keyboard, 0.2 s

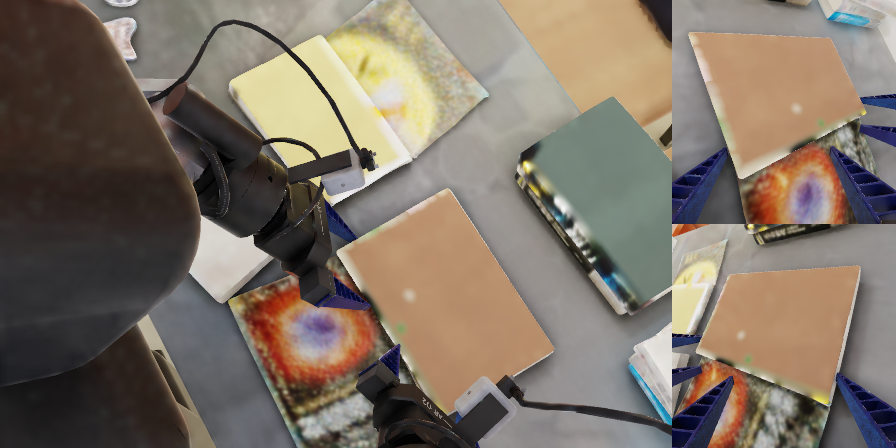R 104 927 128, 20 68 71, 70 41 -58, 103. L 24 932 259, 71 66 -25, 11 -46 -88, 103. Camera 975, 0 95 32, 100 0 0

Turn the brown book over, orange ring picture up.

R> r27 s1 i3 l6 L> a1 r28 w1 i2 e1 l5
